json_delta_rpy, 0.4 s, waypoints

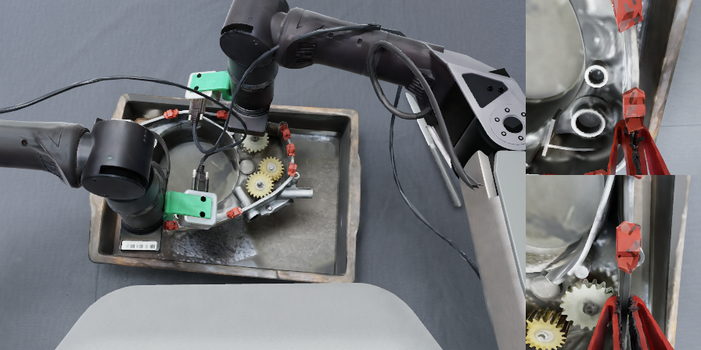R 494 -19 138, -2 0 -100, 98 -18 -2, 5. L 337 126 139, -4 -1 -100, -100 5 4, 6. Camera 147 7 885, 33 -5 -94, -3 -100 4

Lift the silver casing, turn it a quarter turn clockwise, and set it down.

{"right": {"position": {"x": -29.5, "y": -38.6, "z": 13.3}, "rotation": {"roll": -0.6, "pitch": -0.4, "yaw": -22.7}, "grip": 0.00}, "left": {"position": {"x": 42.4, "y": 13.9, "z": 10.2}, "rotation": {"roll": -0.3, "pitch": -1.8, "yaw": -23.1}, "grip": 0.00}}
